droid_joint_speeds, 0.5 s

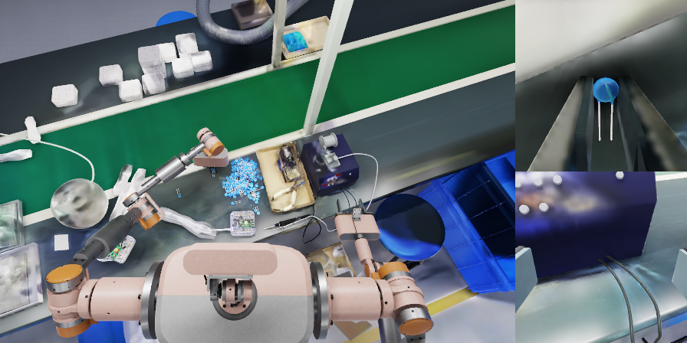R joints 61 -73 -80 -120 20 23 -1, 372 -408 99, 94 2 -35, 2 -100 0, 78. L joints -133 -96 144 -63 -31 95 -49, 555 142 12, 0 -1 -100, -2 -100 1, 13. Camera -49 -40 1269, 43 -1 -90, 0 -100 1

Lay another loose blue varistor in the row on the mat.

[0.00, 0.00, 0.00, 0.00, 0.00, 0.00, 0.00, 0.00, -0.04, 0.00, -0.02, -0.04, -0.03, 0.07, -0.01, 0.91]
